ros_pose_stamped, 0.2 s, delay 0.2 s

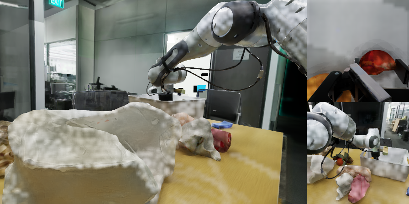R 686 -275 26, -2 -17 -99, -100 -2 2, 61. Camera 74 472 254, 69 -71 -12, -71 -70 6
pose: {position: {x: 0.6855, y: -0.2745, z: 0.0255}, orientation: {x: 0.713, y: -0.696, z: 0.054, w: 0.067}}
gripper: {position: 0.0606}

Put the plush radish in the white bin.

pose: {position: {x: 0.6862, y: -0.2756, z: 0.0258}, orientation: {x: 0.705, y: -0.704, z: 0.062, w: 0.060}}
gripper: {position: 0.0659}
